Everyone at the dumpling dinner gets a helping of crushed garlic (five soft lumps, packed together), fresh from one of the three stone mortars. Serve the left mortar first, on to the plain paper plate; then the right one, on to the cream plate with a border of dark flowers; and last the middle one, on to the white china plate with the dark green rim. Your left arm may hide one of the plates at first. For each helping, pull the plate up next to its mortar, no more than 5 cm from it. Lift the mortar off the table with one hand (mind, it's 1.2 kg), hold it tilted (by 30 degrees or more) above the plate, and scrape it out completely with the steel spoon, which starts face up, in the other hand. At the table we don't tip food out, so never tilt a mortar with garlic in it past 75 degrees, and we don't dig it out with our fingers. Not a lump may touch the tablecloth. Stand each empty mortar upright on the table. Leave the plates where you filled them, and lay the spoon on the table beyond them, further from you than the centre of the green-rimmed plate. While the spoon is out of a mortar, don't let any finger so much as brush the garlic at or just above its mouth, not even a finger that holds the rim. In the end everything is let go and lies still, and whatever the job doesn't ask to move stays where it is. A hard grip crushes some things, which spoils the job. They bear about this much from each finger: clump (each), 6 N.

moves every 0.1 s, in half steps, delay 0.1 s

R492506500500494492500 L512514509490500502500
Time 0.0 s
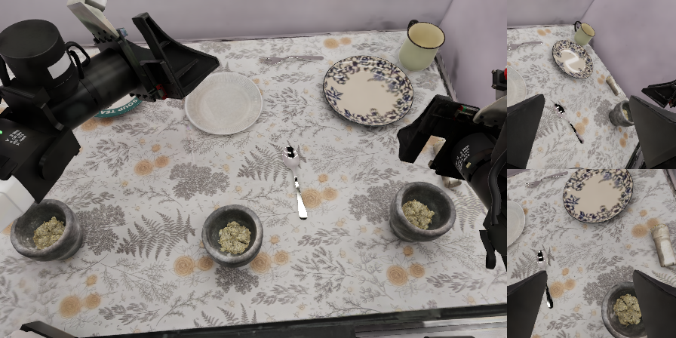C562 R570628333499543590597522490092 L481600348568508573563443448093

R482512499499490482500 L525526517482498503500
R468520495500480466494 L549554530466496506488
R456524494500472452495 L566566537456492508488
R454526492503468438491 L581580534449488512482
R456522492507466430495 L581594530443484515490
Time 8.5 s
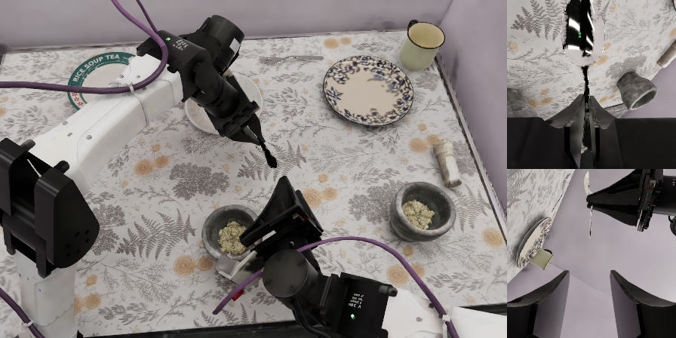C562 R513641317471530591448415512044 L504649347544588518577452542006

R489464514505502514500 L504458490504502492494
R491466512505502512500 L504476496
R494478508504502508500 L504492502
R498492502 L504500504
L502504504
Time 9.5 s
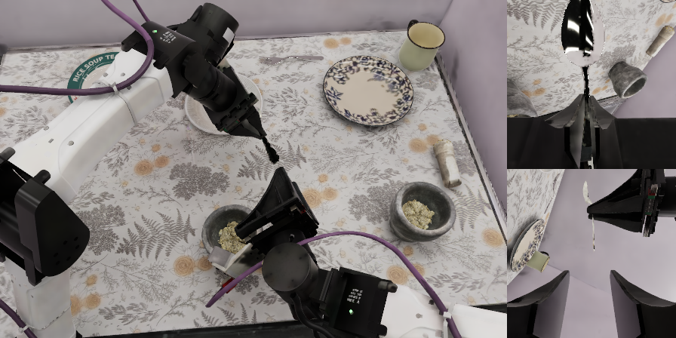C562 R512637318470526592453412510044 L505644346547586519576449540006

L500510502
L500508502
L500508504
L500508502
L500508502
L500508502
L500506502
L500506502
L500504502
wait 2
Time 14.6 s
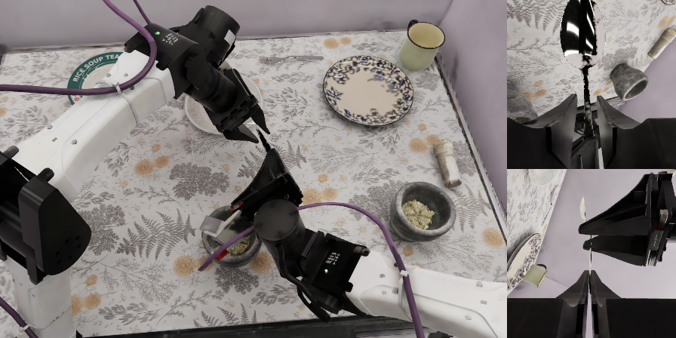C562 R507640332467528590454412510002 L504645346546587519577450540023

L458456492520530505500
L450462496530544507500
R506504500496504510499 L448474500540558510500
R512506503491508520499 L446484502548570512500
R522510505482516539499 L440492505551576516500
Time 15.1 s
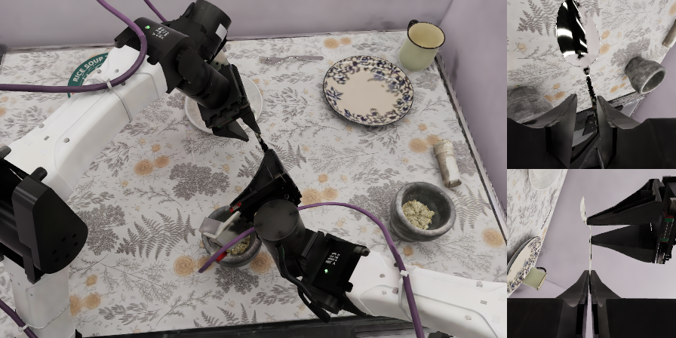C562 R506641332465528589457410512002 L499644347548585520586449510023

R530514507474522555499 L434504509553578518500
R530514507467524573499 L437508515553580520500
R524510503462524584499 L449510518555582518500
R514504497460522592499 L455504524557584517500
R506500494460522596499 L457502528559584515500
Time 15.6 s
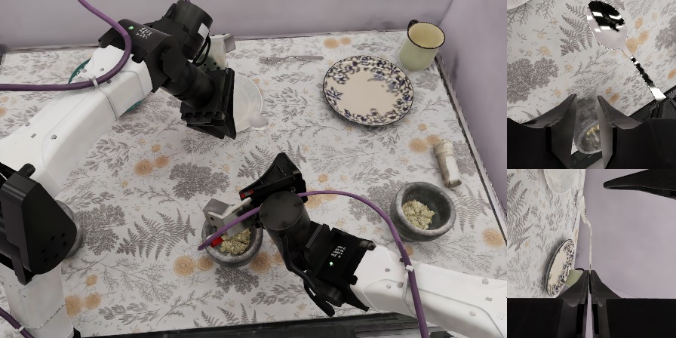C562 R512646333469533589491406532002 L489650349546586521586463464023

R500500490458522598499 L459498532559582513500
R494500490458522598499 L462494534559584513500
R491496488456522598499 L466488537561584513500
R487492485456524598499 L470488537561584513500
R485486483456524598499 L470488537561584513500
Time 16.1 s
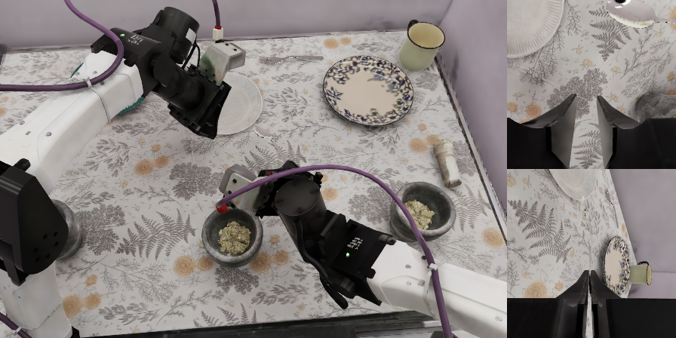C562 R515650332466538586543425550002 L481655354547585523562488422023

R483484481456526598499 L472486539561582513500
R481482479456526596499 L476482541561582515505
R479480479454526596499 L478480541561582515505
R477474477454528594499 L482478539561582517500
R477470477454528594499 L484478537561582517500
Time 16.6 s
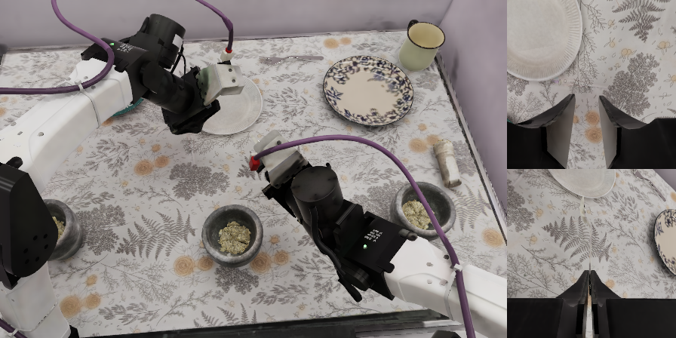C562 R515651330463542583581470551002 L474658361548583527520519404028

R475466475452530594499 L486476535561582517500
R475464475452530594499 L488474536561582517500
R475460477452530592499 L492474534559580517500
R477456477452530592499 L495476532559578517500
R479450477450532590499 L501494526551568514500
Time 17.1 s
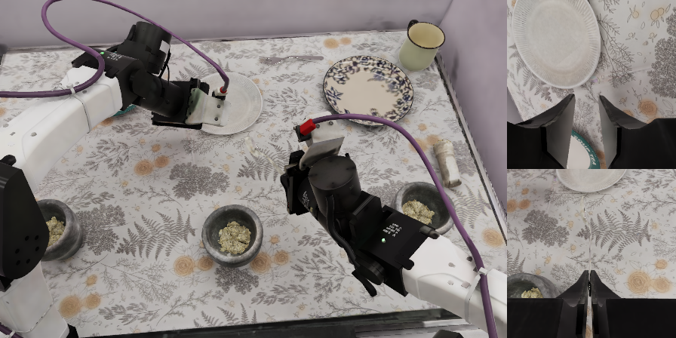C562 R513650327460545580591526531002 L470660367550582529474546415028

R479446477450532590499 L503510520546558510500
R479442479450532588499 L507534514534542506500
R483444479450532588499 L509550512526530499500
R487444481448534586499 L511544513518518497500
R489440481448534586499 L511540515514512493500
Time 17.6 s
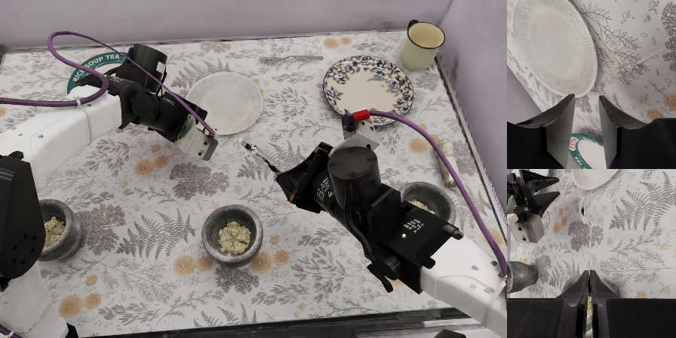C562 R513645325457548576571570497002 L468670368550581530452555432028

R491440484448534582499 L511522515508508492500
R493438484450532580499 L510516510504506494500
R493444486459526568499 L508510504500506494500
R493450488465520557499 L506506500500506494500
R492458490478512539499 L506508498498506494500
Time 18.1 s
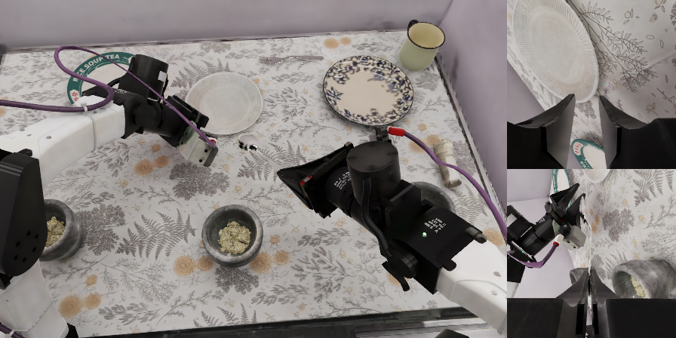C562 R513639323453550573535586463002 L469672370552579534451559436028

R492466492487506525499 L504508496496504494500
R492468492495500518499 L504508496496504496500
R492468492499498512499 L504508496
R492466494502496510499 L502506496
R492468494504496508499 L502502496
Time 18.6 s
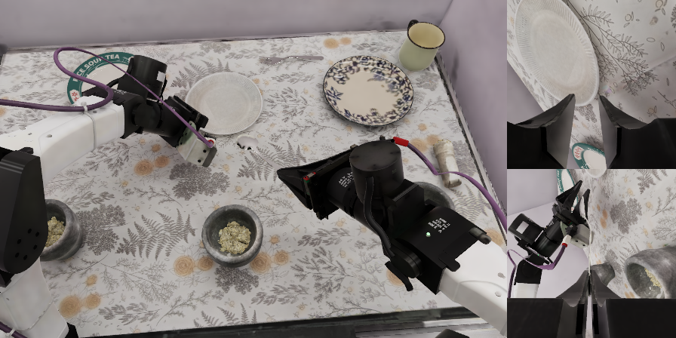C562 R513638323453551572526586456002 L470673370554578532452560436028

R494470496504496508499
R496482496502498506499
R498494498
hold
hold
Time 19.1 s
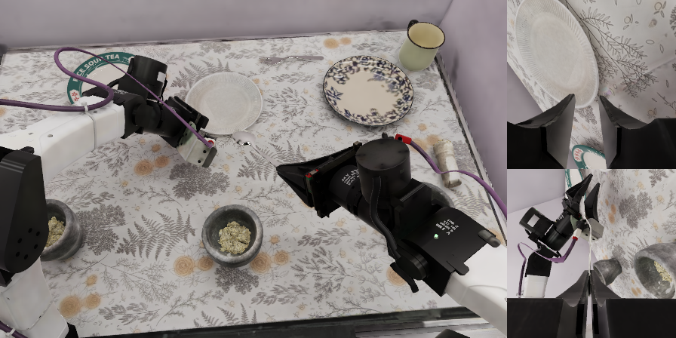C562 R512634322450549572523587457002 L470673370555578532452560436028

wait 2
L500504502
L502510504
L506518508
L509528512
L513536519
L517538523
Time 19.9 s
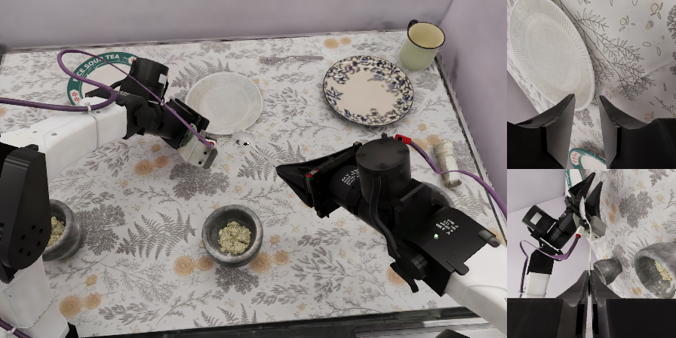C562 R512634322450549572523587457002 L470677370554579530451558435028

L519532527
L519526529
L521514527506498498496
L521506527506498498500
L500500500500500500500
